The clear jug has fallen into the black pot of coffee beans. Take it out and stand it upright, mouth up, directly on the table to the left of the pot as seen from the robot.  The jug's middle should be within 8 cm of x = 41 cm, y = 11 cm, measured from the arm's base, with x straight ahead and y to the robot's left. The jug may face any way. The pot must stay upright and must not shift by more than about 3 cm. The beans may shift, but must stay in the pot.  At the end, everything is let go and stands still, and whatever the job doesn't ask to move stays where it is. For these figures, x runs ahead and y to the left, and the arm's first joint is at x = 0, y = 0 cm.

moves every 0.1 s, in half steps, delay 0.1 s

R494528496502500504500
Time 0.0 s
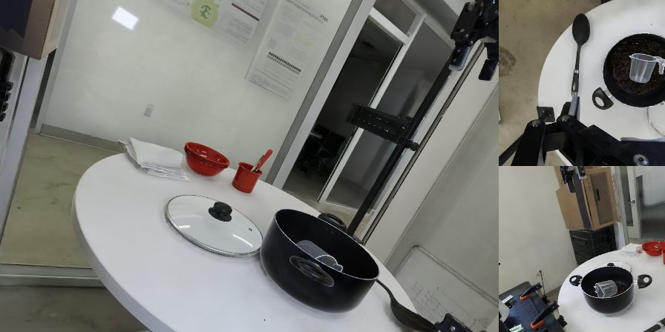C514 R590460394521598504411521459084e618382278

R488558493504502506500
R482584491506502510500
R477596487509504512500
R475598485509504512500
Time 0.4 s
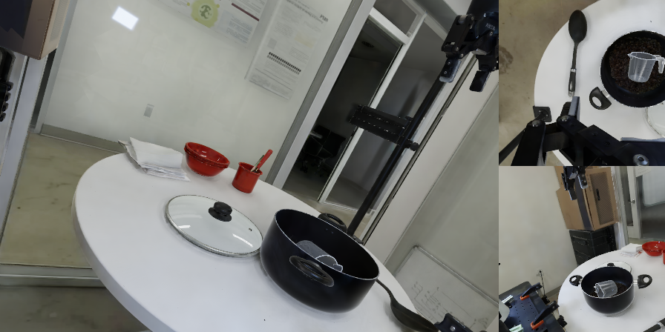C514 R588470394519598506411520459084e618382278

R475596485509504514500
R475594485509504514500
R473594487509506514500
R482566491507506512500
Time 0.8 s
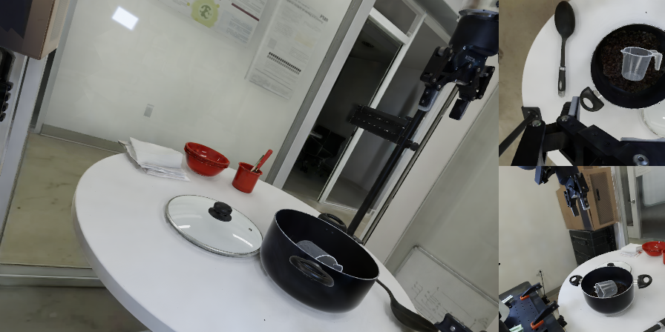C514 R585484392515598510410517461084e618382279

R482568493507504512500
R480572495507504512500
R478584495509504514500
R482566495504504510500
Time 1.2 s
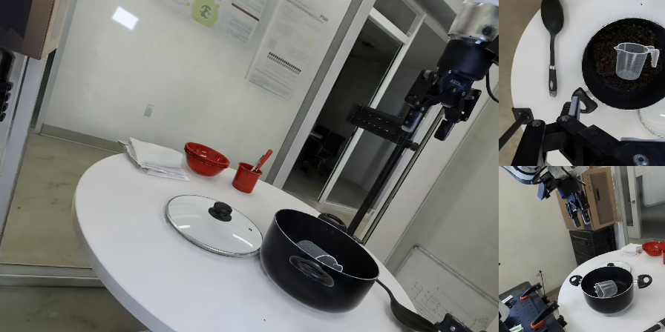C514 R583495391510599514409515462084e617382281

R482570497504506510500
R482574501507506512500
R480586503509506512500
R486566501504504510500
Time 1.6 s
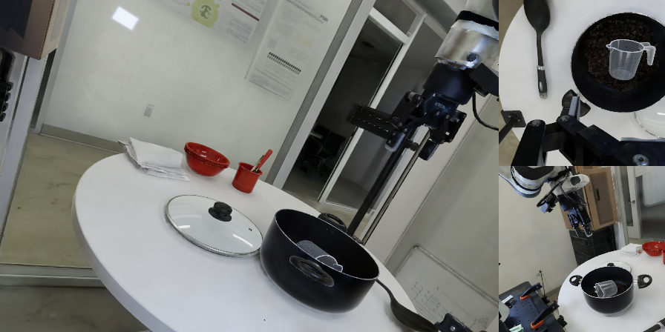C514 R580506391506598517407512464084e614382286

R488570503504504508500
R488574507506504510500
R486586509508504510500
R492568506506504508500
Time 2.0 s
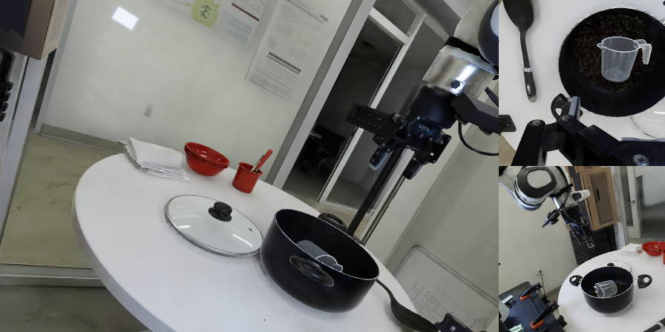C514 R578517391501598519407508465084e611382294

R492574508506504506500
R491578512506504508500
R489588515508504508500
R492570510506502506500
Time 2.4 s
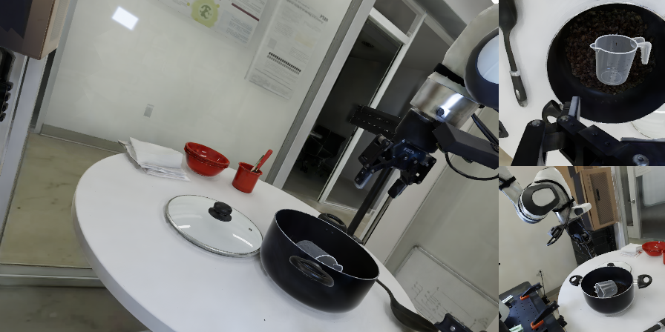C514 R576528391498597523406506467084e607383305

R493576512504502506500
R491580518506502508500
R487588527508504510500
R489570523504502506500
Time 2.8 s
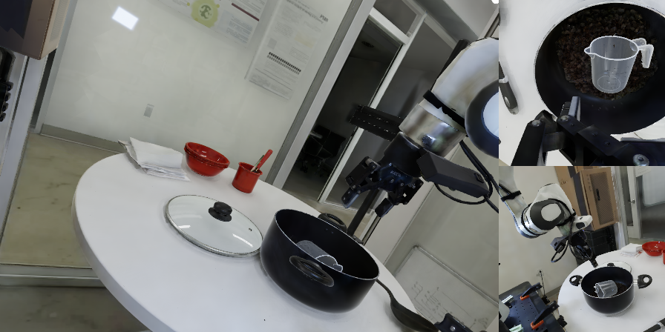C514 R575538391494596526405502468084e602388317

R485576525504502504500
R483572531
R485572531506500504500
R487568529
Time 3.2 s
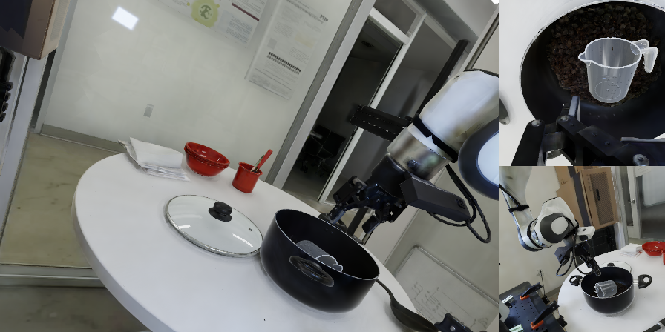C514 R573548393491596527405500469084e592395328

R491560528
R493548528
R493538526
R493528524
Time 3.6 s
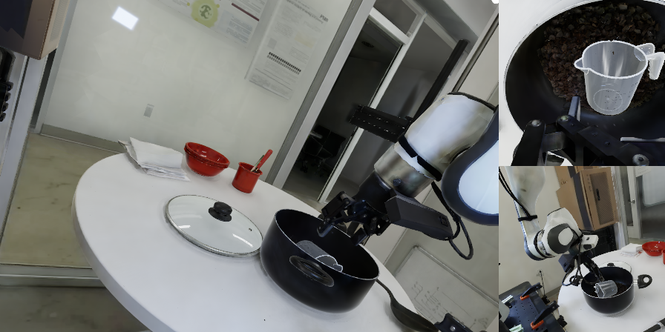C514 R573556395491596527405500468084e585402335

R493524520
R491522518
R491520516
R489520515e491520518
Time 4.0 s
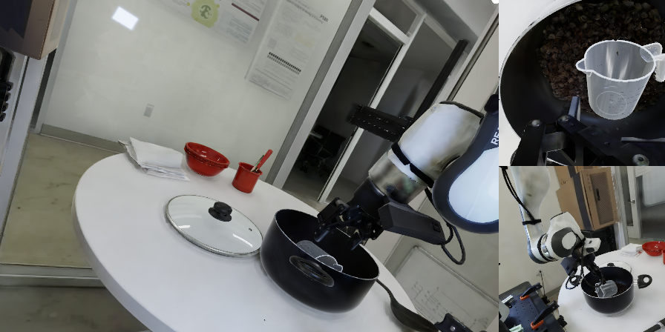C514 R573560396491596528405500468084e583405338

R489516513
R490510510
R494504510
R501500512
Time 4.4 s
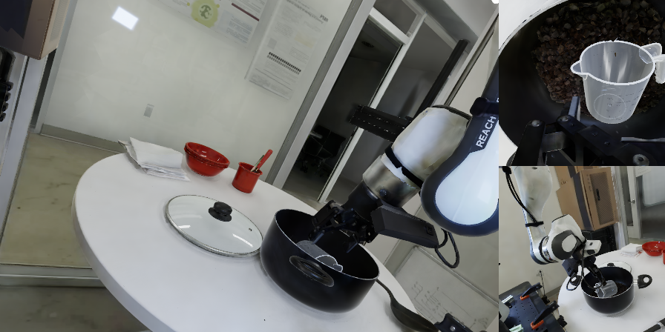C514 R572562397492596528405500470084e582406339

R501500512
R498500510
R498500508
R498500504
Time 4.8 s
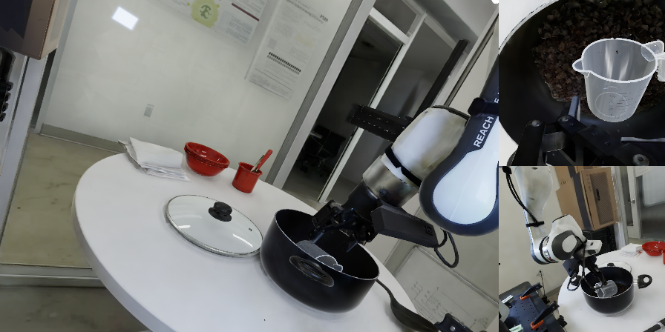C514 R572561398491596528405500469084e582407340

hold
hold
hold
hold
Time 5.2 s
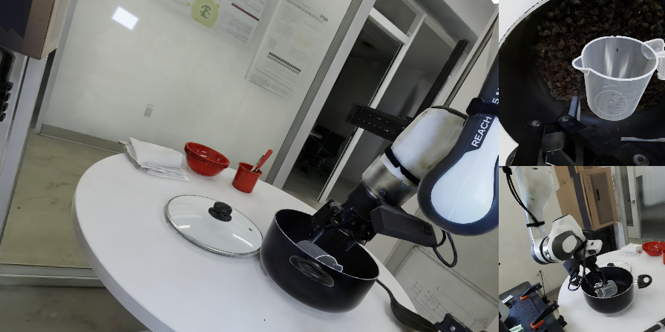C514 R572562398491595529405500469084e582408341

R498518506
R499536512
R497556518
R497570522500502500500
R495572524
R495568524
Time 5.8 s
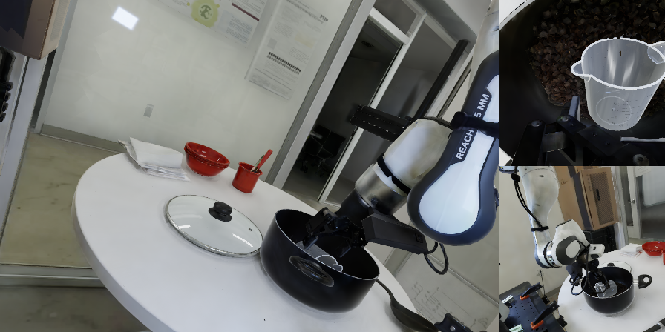C514 R572569400491595528405500469084e579414345

R493554520
R495542518
R495528512
R496516510
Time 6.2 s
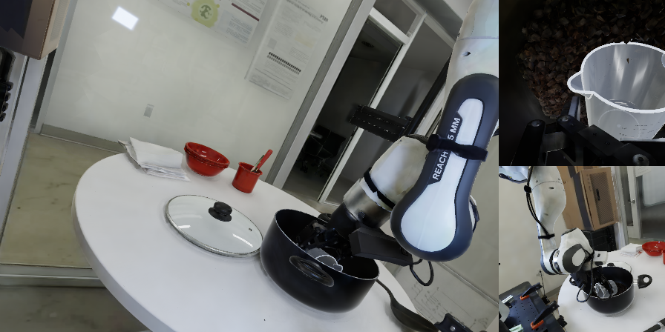C514 R571576402491595528405501469084e577421349

R496508506e506508508
R498502504
hold
hold
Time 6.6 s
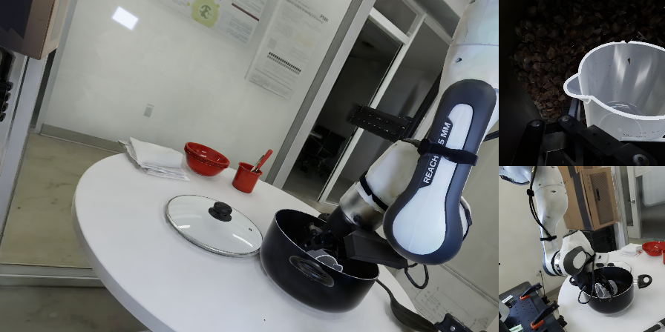C514 R570578403491595529405500470084e577422350

hold
hold
R500498500500500500460
R500496498500500500460
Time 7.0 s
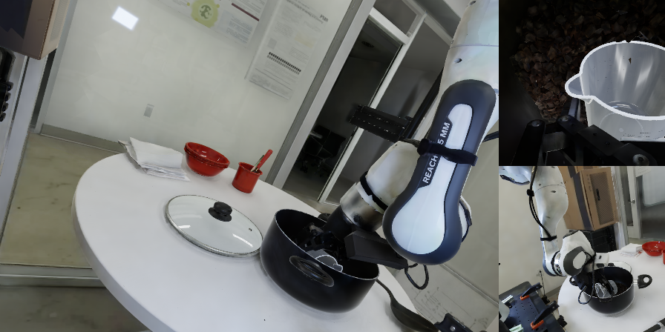C514 R571578403491595529405500470081e577422351

R500496498500500500460
R500496498500500500460
R500488498500500500460
R500478498500500500460
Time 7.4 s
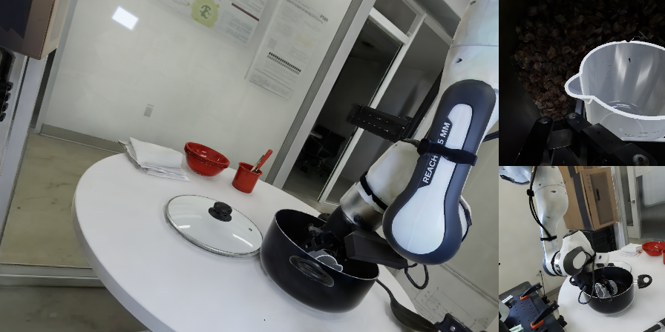C514 R571578403491595529405500470075e577422350

R500454498
R500432496
R502402490
R503378484
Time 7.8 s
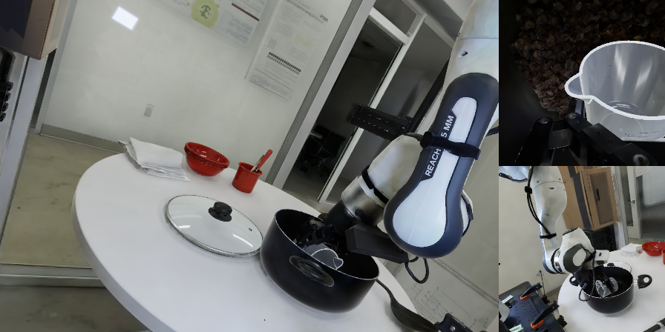C514 R570572405490595531405500470075e580417347

R501364476
R501356470
R498366464
R498380462
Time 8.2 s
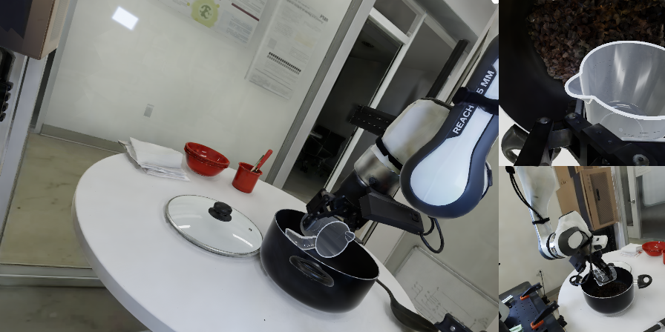C514 R568554406490595531405500470075e587403338

R500418466
R505452470
R509480476
R507496480
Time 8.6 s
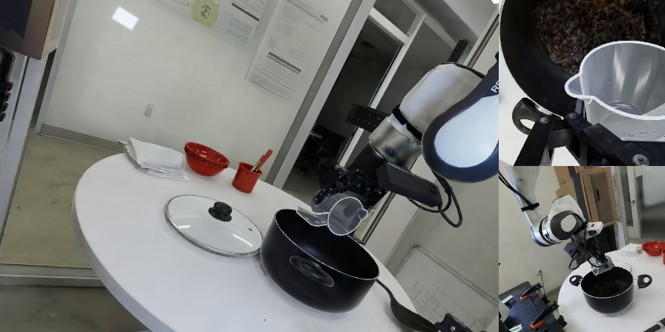C514 R568544403490595530404499470075e594395330

R507500484
R505500486
R504498490
R502496494
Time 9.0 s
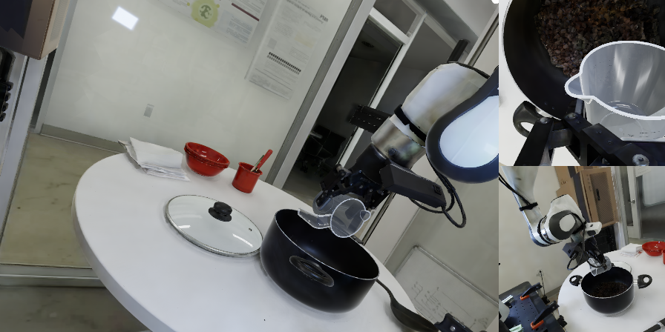C514 R568544402491595529405500469075e595394329

R502494498
R500496498
hold
hold
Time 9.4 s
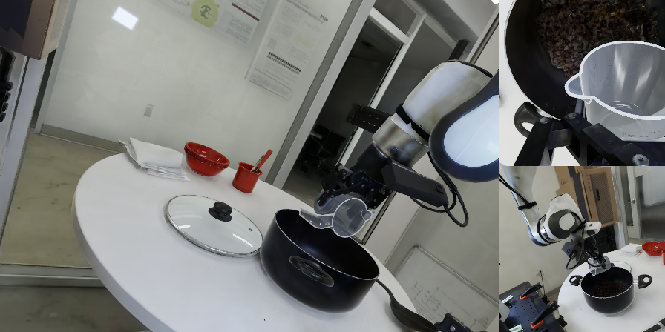C514 R568544401491595529405500470075e595394328

hold
hold
hold
R487498489494496492490
R473494475485490487490
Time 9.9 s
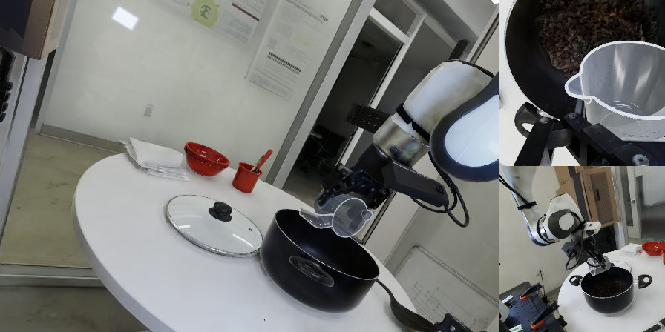C514 R569544400492596528405501470075e596393327

R452486460475484479490
R438476455471480475490
R434472453467478471490
R430476447465476472490
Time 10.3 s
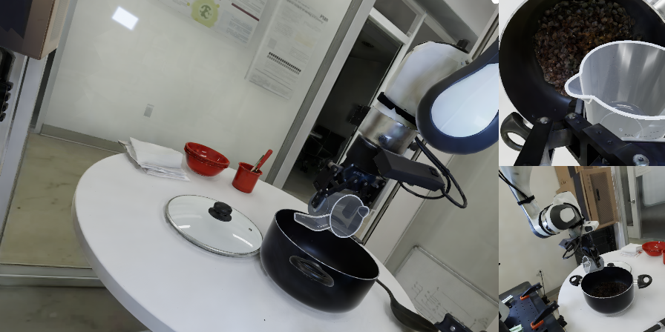C514 R562542392503599514408509462075e597391324

R423484443463476472490
R421492442461476472490
R417502442459476472490
R411512440457476474490
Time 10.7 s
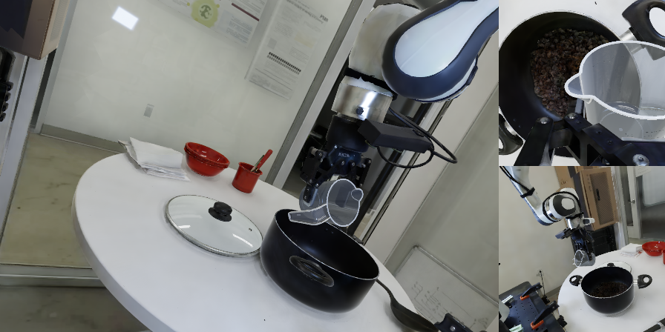C514 R554538383521598498415518450075e594391322

R405524438455476474490
R403534438453478474490
R401546438451478474490
R401554438451478474490
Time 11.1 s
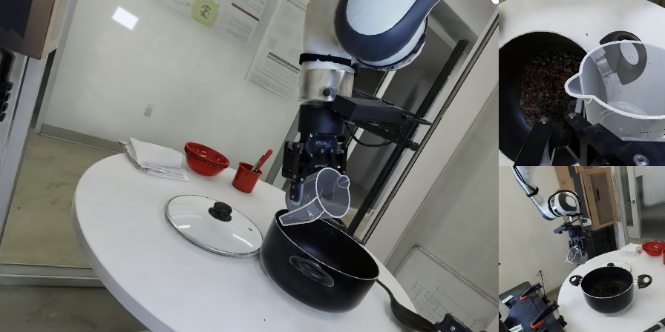C514 R545537374539591485425522437075e586396327

R403568440449480474490
R405578442449480474490
R411592446449482474490
R418600450449482472490
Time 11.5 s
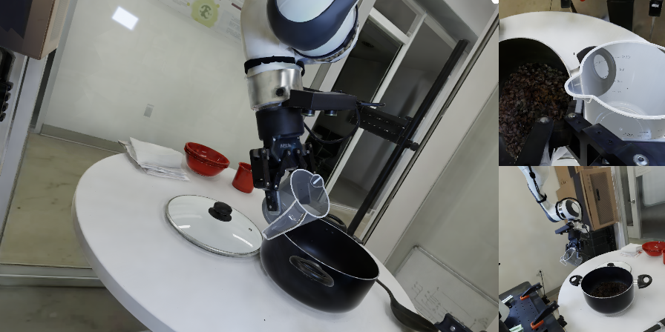C514 R536543366556578474437521425075e573409336

R428610457449482472490
R434618465449482472490
R445624474449480472490
R455624484453482472490
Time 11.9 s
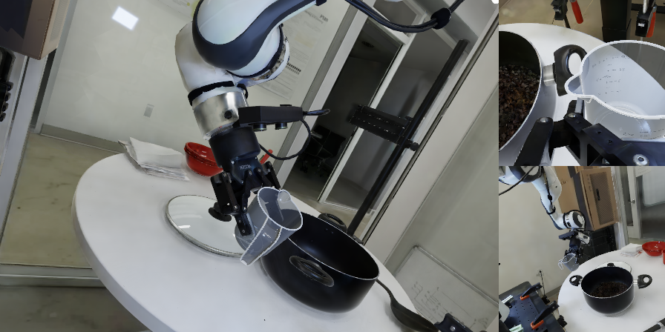C514 R530553360571561465447513416075e560430342

R466606492463486480490
R470598495469488485490
R474586497471490487490
R476574497474490491490
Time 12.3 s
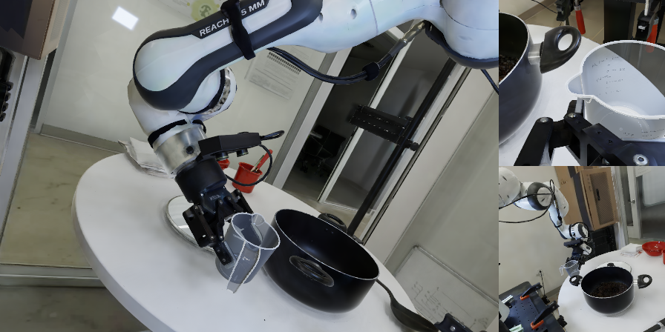C514 R528564359580546462454508411075e552453343

R478564497480494495490
R482562493484496499490
R486558493488498503490
R488554493490498504490
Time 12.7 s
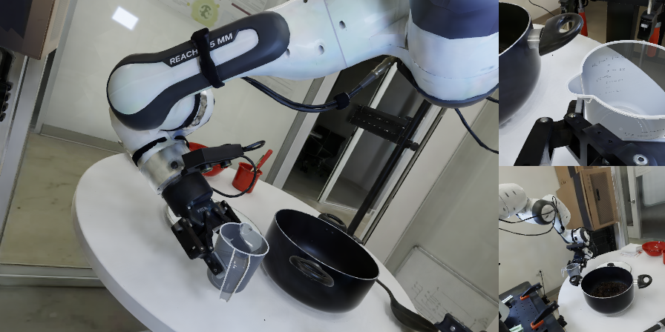C514 R527569359583541462456505410075e549466341

R490552492490498504490
R492550490490498504490
R494550490490498504490
R493550488492498502490
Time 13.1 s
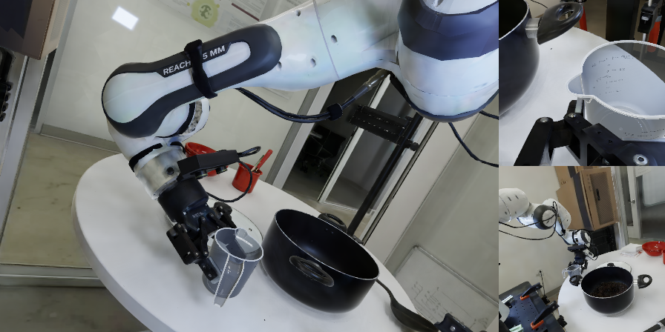C514 R526572360583541461456504410075e548470340

R495544488492498502490
R495540486492498504490
R495534486490498504490
R495532488490498504490
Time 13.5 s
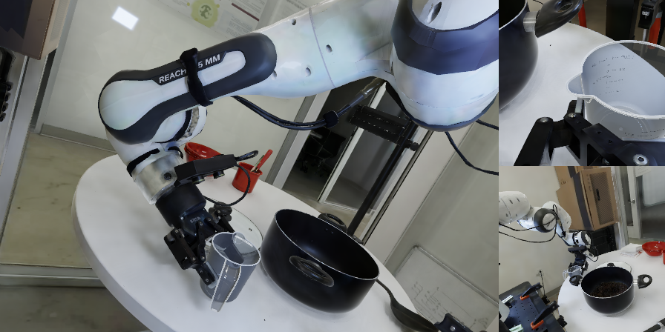C514 R526574360583541461456505410075e548473339

R495530488490498504490
R495532486492498504490
R497528486492498502490
R495522488
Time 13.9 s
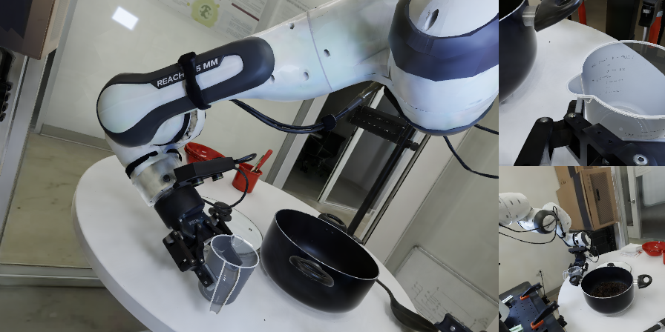C514 R526576359583540461457502410075e548475339

R496512494
R494504496
R494504496
R496504496
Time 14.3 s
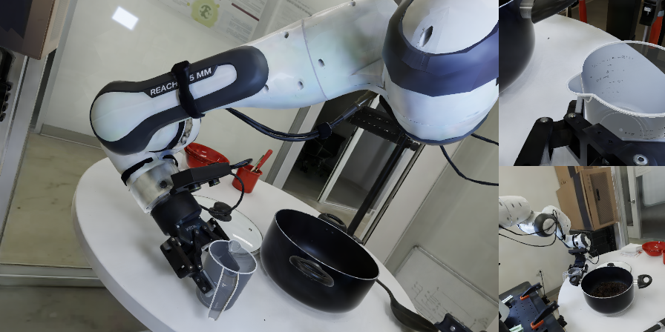C514 R526577359583540461458500409075e548478337

R498504498
R500504498
hold
hold
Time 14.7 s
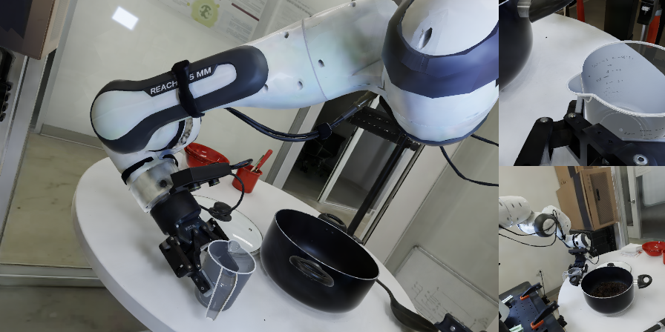C514 R526577359583540461457500410075e548478337

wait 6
R500502500502500502514
R500502500502500502510
R500500500502500502510
R504492498
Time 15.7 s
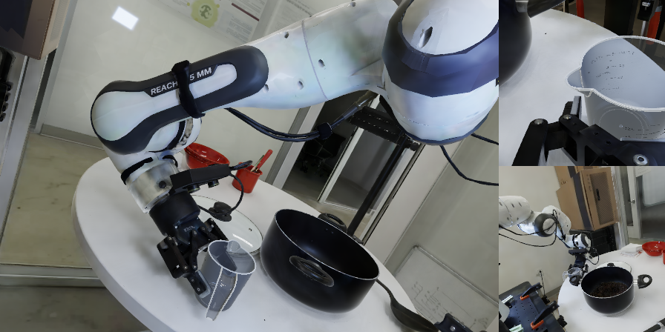C514 R525579358582542461457500410085e548478338

R496476504
R486464509
R475456515502500504500
R465450520506500510500
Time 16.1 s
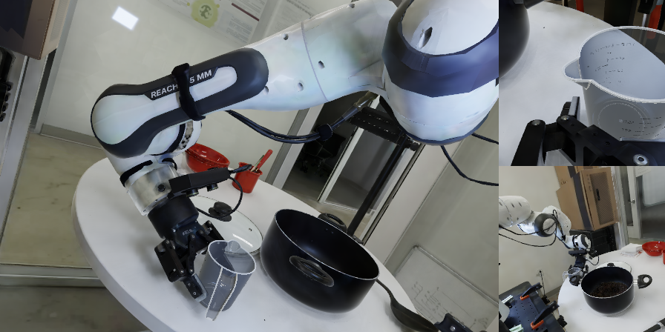C514 R524580359581544461457500410084e548477338

R457438522509500518500
R453428520511500526500
R457410518513500529500
R463394516516500533500
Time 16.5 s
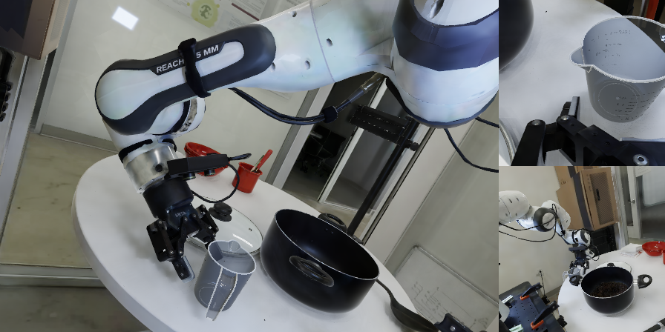C514 R515576364574557464456500410084e549467340

R476384511516498533500
R488382505515498531500
R502390498515498527500
R510400492513496523500
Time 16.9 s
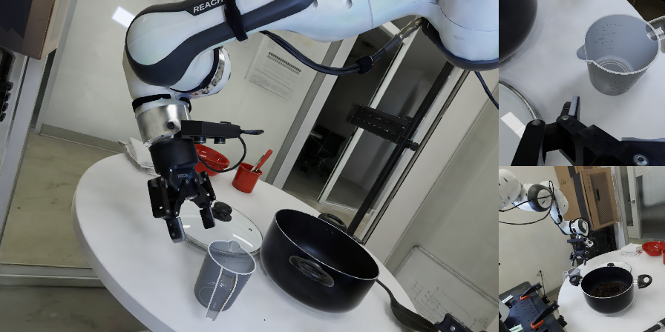C514 R507564368560574470455500411084e553446342

R519426487509496514500
R523448485504496506500
R523466485
R517478487
